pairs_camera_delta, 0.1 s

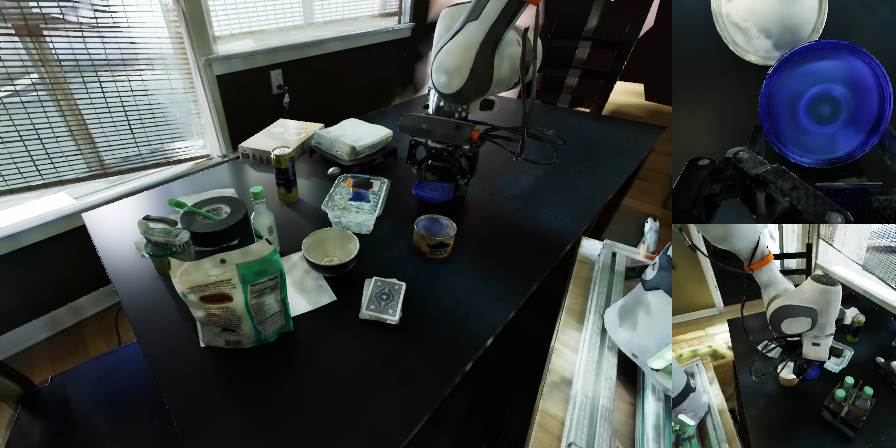R 228 -84 740, 4 81 58, -81 -31 49, 84. Camera 480, -4 -81 -59

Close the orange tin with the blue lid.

position x=-1 y=+6 z=-7 rotation rx=+0.7 ry=-0.1 rz=+0.4 grip=-12
